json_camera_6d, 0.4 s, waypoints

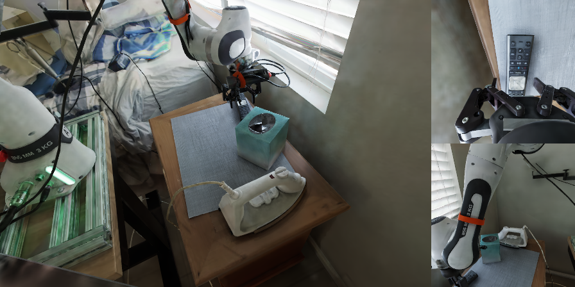R 107 -156 842, 15 67 73, -98 20 1, 85. Camera 542, -15 -67 -73
{"arm": {"position": [0.107, -0.156, 0.842], "rotation": [0.138, 0.715, -0.685, -0.979, 0.202, 0.014], "gripper": 0.085}}

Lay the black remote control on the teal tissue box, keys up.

{"arm": {"position": [0.106, -0.156, 0.842], "rotation": [0.126, 0.717, -0.686, -0.981, 0.195, 0.023], "gripper": 0.025}}
